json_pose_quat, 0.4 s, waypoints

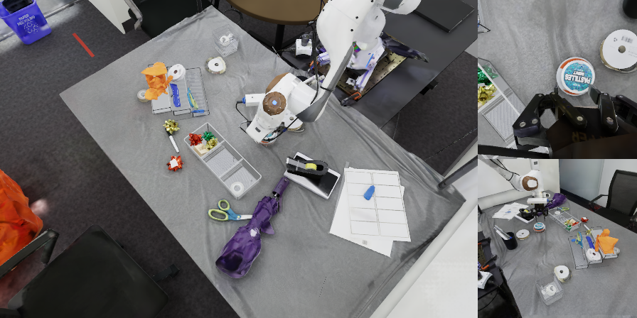R 599 9 79, -19 -23 -95, -77 64 0, 65. Camera 1107 418 1129, -30 -33 -89, -74 67 0
{"arm": {"position": [0.599, 0.009, 0.079], "rotation": [0.136, 0.419, -0.895, 0.066], "gripper": 0.065}}

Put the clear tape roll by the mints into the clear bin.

{"arm": {"position": [0.695, 0.043, 0.102], "rotation": [-0.068, 0.232, -0.970, 0.036], "gripper": 0.027}}
